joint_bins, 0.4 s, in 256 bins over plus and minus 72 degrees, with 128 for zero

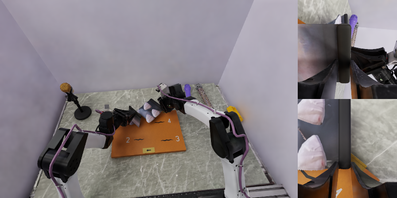R joints 21 125 96 -13 -13 -17, 522 -73 85, 59 47 -66, 67 -74 7, 20. L joints -14 111 47 49 13 -81, 466 108 112, 85 -46 -24, 17 -20 97, 20. Camera -52 11 808, 67 0 -75, -3 -100 -3

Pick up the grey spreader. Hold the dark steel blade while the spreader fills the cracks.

129 118 114 134 132 132 0 128 123 130 115 128 129 0
